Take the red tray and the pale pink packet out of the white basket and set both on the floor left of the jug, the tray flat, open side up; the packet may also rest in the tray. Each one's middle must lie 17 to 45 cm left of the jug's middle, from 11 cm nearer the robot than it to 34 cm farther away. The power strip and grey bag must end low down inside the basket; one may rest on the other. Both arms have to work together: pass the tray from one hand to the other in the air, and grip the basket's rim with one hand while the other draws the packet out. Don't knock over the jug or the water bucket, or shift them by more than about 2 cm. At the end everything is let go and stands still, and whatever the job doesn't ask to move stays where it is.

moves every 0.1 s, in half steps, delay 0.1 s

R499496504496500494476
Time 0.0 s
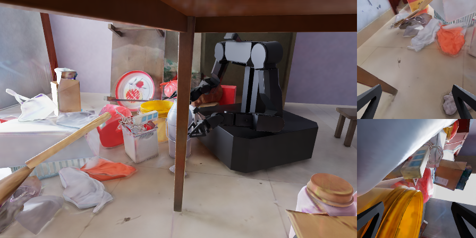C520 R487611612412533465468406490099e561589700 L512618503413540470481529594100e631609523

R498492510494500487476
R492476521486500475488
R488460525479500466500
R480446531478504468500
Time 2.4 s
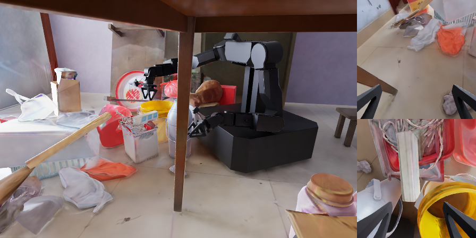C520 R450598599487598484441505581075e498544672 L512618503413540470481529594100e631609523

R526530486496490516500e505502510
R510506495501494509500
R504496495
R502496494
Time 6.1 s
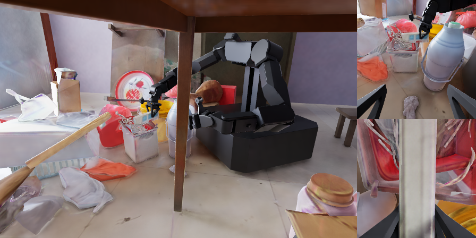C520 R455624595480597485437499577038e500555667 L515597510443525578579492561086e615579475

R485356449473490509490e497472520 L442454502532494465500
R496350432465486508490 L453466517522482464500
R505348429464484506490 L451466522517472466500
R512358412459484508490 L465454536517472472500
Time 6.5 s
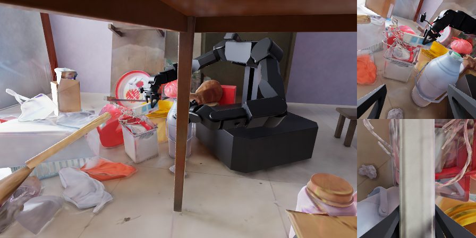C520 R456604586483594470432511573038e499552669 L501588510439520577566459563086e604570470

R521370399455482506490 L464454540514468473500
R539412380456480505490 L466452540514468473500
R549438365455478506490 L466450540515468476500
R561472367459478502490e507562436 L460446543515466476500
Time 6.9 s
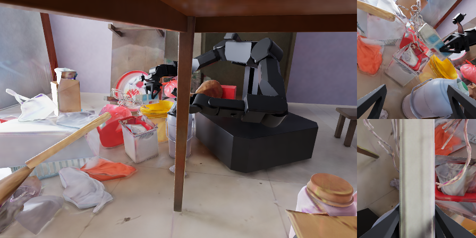C520 R460587567486581444425528560038e499553665 L492583513425531559532439572086e603570470

R559498377462482499490e515570433 L453436551517466478500
R543502397467488498490 L453424551516470485500
R526496420474492501490 L455430545516472487500
R507480447480496503490 L468448535512482492500
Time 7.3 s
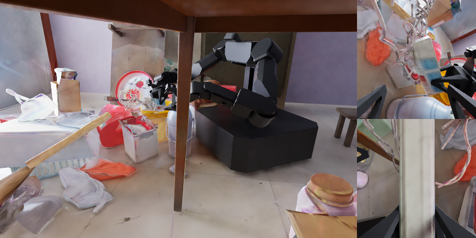C520 R473591543496566425419541541038e501565653 L483577517419543539496428569086e594572473

R505480465487496501490 L478458530508492497500
R498478482490498503490 L489478511503494499500
R495474492493500502490 L493482508
R494472493495500502490 L496488509
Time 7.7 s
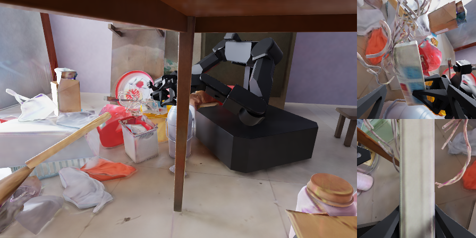C520 R474592538498562422418543537038e502567649 L480572520418545534486426566086e586572476

R493472495494500504490 L496488509
R494470493494500504490 L496488509
R496470494494500504490 L497488507
R498474495495500502490 L499492502
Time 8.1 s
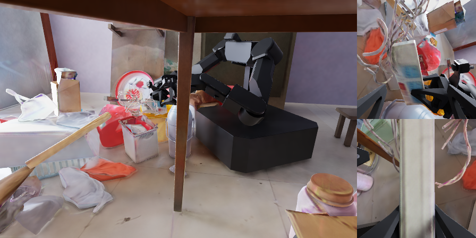C520 R474592538497562422418544537038e502567649 L479571521418545535487426566086e585572477

R500476494 L500496500
R500482496
R501488496
R501496498
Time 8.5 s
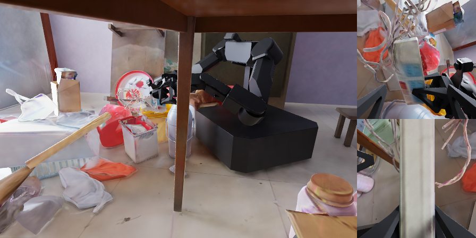C520 R473589537497561421418543537038e501566649 L479571521417544535488426566086e585572477

hold
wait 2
L495508502505498498500
L489516502510496497500
L474540507516492491500
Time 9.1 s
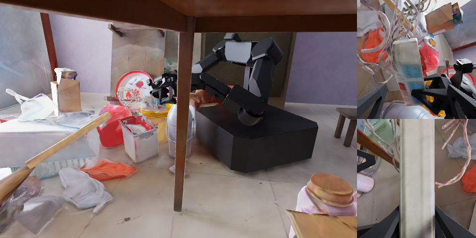C520 R473588537497560420417543536038e501566649 L479570522417543535488425565086e584573478

L464564506523488485500
L451574516518492486500
L446574518511494489500
L455558511503496493500
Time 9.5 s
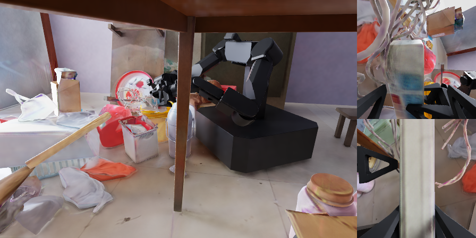C520 R473588537497560420417543536038e501566649 L470576525416541536483418555086e579577484

L469546508501498492500
L483530504
L491514501
L499510497498500499460
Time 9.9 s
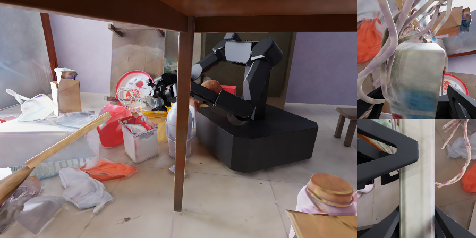C520 R473588537496560420418543537038e501566649 L465582526417543536480417553086e575579488

L499512497496500499460
L500512500499500497473
R504506501 L503510503499500497483
R504506501 L503508503499500497483
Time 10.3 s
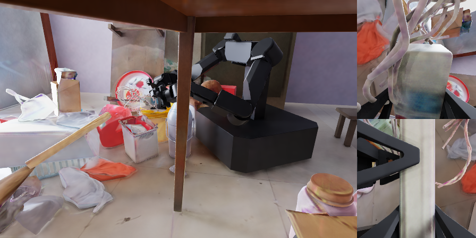C520 R473588537496560420418543537038e501566649 L464582526417543535479418553063e575579488

R504506501 L503508503498502499483
R504506500500500500525 L501506503
R504504501500500500525 L502506501
R504504500500500500519 L503504499
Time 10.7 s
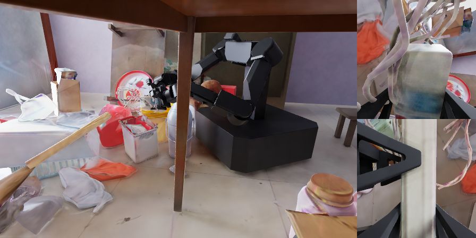C520 R473588537496560420417543536050e501566649 L465583527417544535479418554063e575579488

R501508503 L500496494
R499508502 L498492493
R499506502 L498492493
R499506502 L498492493
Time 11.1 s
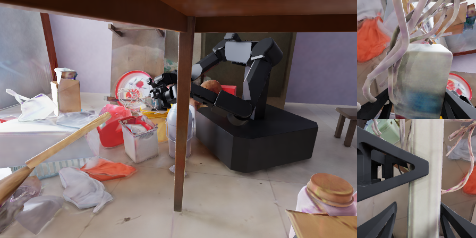C520 R473587537496560420417543536061e501566649 L465584527418545535479419554063e575579488

R500498513 L500496496
R500490523
R501470549
R494452573502500501500
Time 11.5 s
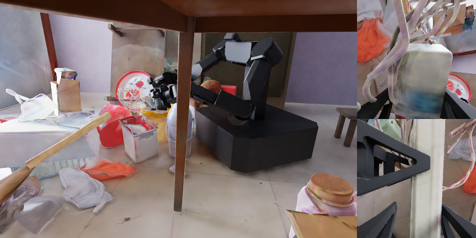C520 R474586539497560420417543536061e501565651 L465584527418544535479418554063e575579488

R478460586508488514500 L511504493499500497490
R466472584514478525500 L520508486498500495490
R448488576521476529500 L548518469494502487490
R437504570524474533500 L572530450490502481490
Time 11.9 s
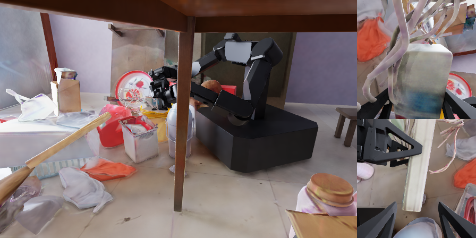C520 R473579553501564423409532526061e500560662 L467584526419547535477419554063e577579487

R434522567527476531500e487458517 L594542431484500475490
R433524571527476531500e491462514 L607546431483502472490
R436522568523476530500 L613546433483506472490
R433520569525476531500 L617552433483506470490
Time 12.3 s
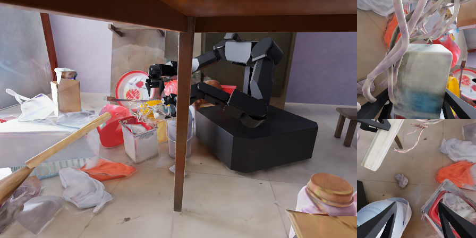C520 R465582565501576435400505504061e498551665 L485592512429563531464430561063e590575477

R438528568525476531500 L614554430482504470490
R441532565525476531500 L616556430482504468490
R450540565525476529471 L614558430482504468490
R451540563525476531471 L615562428482504470490
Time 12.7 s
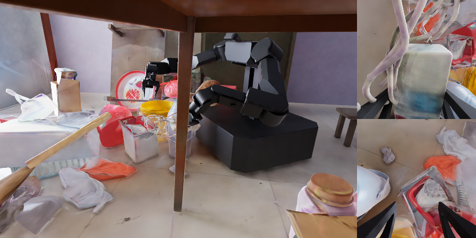C520 R456588576495586449404482480055e496545665 L507602498445580525453446569063e606567468

R457546558523474530484 L611570426484504468490
R462548556523474530500 L610578428484502468490
R467554554524474528500 L604590424486500469490
R473558550524470528500 L603598419487500467490
